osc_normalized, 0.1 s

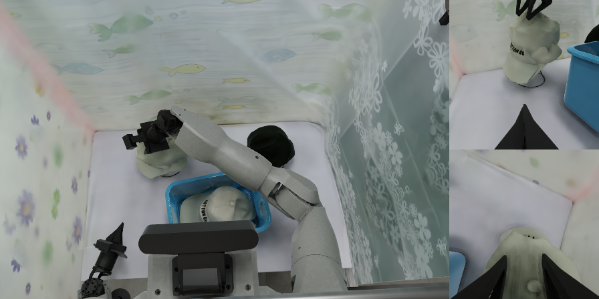R 535 211 256, -5 54 -84, 92 36 17, 41. L 290 299 155, 94 -33 -11, -33 -94 -1, 0. Camera 70 -33 1408, 36 -2 -93, -4 -100 0

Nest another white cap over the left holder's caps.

[-0.005, -0.002, -0.002, -0.004, 0.004, 0.003, -0.15, 0.000, 0.000, 0.000, 0.000, 0.000, 0.000, 1.00]
